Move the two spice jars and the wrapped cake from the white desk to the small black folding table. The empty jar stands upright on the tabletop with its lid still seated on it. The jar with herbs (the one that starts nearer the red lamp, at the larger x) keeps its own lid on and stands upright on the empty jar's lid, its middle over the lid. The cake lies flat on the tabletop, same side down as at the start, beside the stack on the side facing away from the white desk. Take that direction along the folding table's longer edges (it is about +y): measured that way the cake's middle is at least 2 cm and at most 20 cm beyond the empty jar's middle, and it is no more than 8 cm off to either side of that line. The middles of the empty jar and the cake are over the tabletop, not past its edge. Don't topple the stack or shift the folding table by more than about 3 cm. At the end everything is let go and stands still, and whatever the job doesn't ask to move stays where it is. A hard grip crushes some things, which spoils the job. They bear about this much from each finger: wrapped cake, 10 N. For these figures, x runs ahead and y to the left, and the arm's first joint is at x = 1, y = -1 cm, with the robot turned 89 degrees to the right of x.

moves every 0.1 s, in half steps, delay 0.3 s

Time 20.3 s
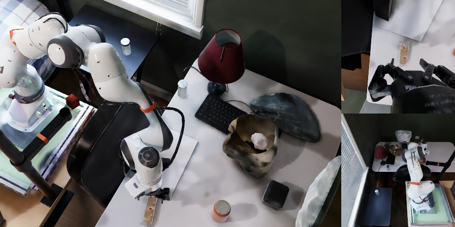C562 R481884354498599486599500485087e423764450

R497500503
hold
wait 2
R498520495500502500490
R496538489500502500490
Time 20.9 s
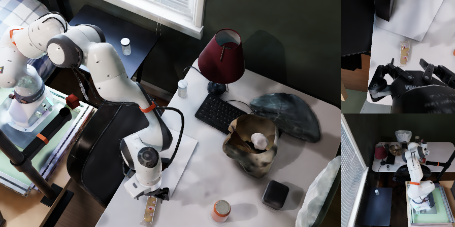C562 R480884354498599486599500485087e423764450

R497562483500504500493
R499580473500506500500
R500588467
R505586465
R511572466
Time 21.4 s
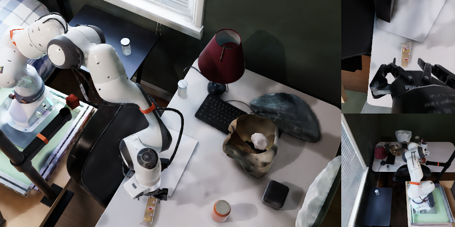C562 R479887355498599488599500484077e424765449

R516558470
R517538473496500498460
R518526475496500498460
R517518477496500498460
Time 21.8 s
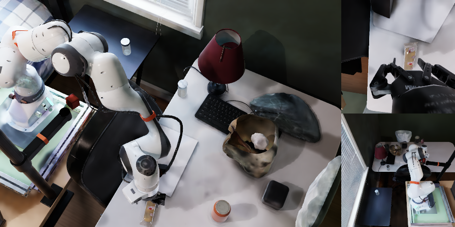C562 R477896353497599488598501482077e425770446

R516516479496500498462
R514516480496500498471
R512516479498500499481
R508516482498500499490
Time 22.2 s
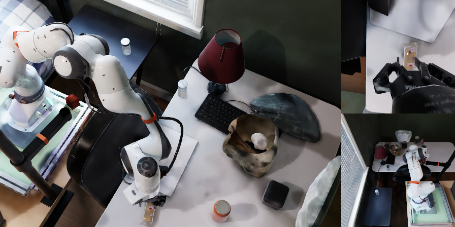C562 R477899353496599488598501482055e426772445

R506514487
R503512493
R501508498
hold
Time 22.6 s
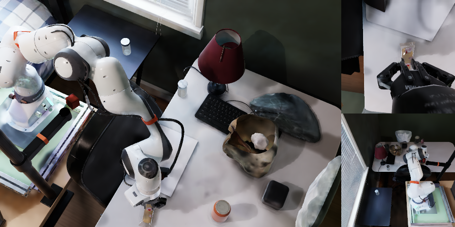C562 R479900351497599487598500482027e427774444

hold
R501498503
R501496503
R501496503
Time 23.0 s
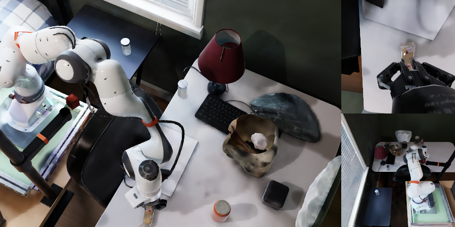C562 R479902350497599486598501483027e427775443

R501474503
R501452503
R498436504
R496422505
R490434508
R484452515
R478470519504500506500
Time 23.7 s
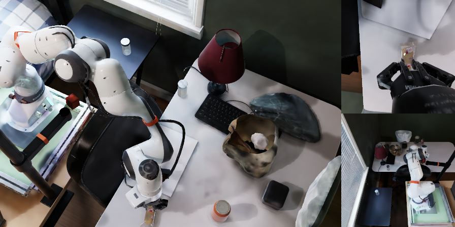C562 R481898349499599486598499483027e426774443

R474480519503500508500
R472482518503500508500
R475482517503500508500
R479482517502500505500
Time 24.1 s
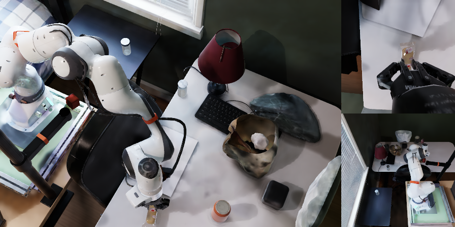C562 R482893348501599486598497482027e425771444

R486484511
R492488507
R497494503
hold
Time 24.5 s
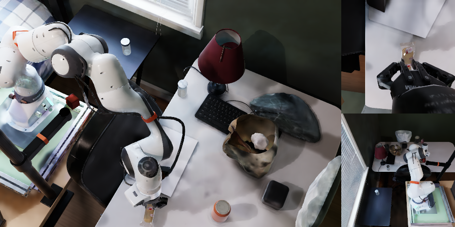C562 R480892349498599487599500483027e425770445

R501504498
R502504496
R503504497
R504504495
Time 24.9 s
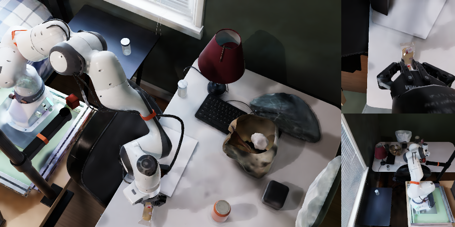C562 R479891350498599487598500482027e424768446

R504504495
R504504495
R504504495
R504504495
R504504495
R504504495
R504504495
R504504495
R504502495
R503502497
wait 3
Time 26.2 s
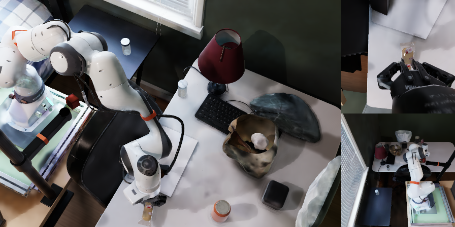C562 R479891350497599487598500482027e425769446

hold
R503474508
R505452518
R511418547500496500500
R515390577502492501500
R515372619504484502500
R511364648505478503500
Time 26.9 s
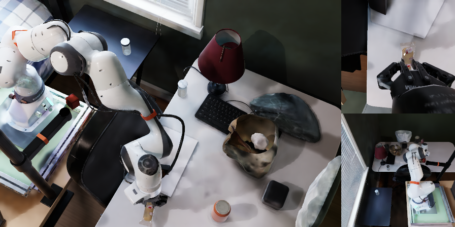C562 R480890350498599486598500482027e425769446

R502368668508474502500
R492376679510470502500
R484388684510468502500
R478398686510466502500
